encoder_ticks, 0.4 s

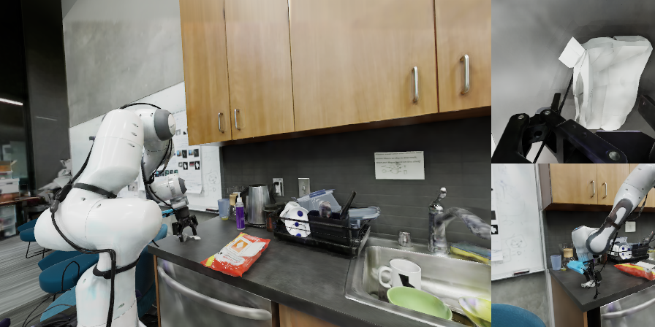R joints 37 23 1 -118 -20 132 135, 464 303 137, 3 -26 -96, 99 12 0, 89. Camera -175 -526 524, 82 57 -2, 57 -82 -6
2465,2309,2058,702,1826,3545,3582,89

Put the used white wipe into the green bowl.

2462,2308,2064,702,1827,3543,3579,89
